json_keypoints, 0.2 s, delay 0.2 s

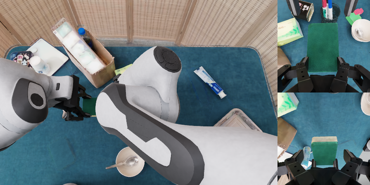R 356 85 246, -3 46 -89, -100 -6 0, 85. L 348 175 207, 3 -47 -88, -100 -7 0, 54. Camera 161 -7 865, 36 -1 -93, 4 -100 2
{"right": {"points": [359.0, 29.7, 352.7, 408.1, 87.9, 246.3, 303.7, 81.7, 246.1]}, "left": {"points": [343.9, 231.5, 312.5, 310.8, 172.6, 206.7, 384.8, 178.0, 206.5]}}

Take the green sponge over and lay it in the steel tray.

{"right": {"points": [356.5, 38.8, 334.2, 405.0, 98.7, 228.4, 300.6, 91.5, 228.2]}, "left": {"points": [344.0, 231.4, 312.6, 330.8, 174.2, 206.6, 364.6, 176.7, 206.5]}}
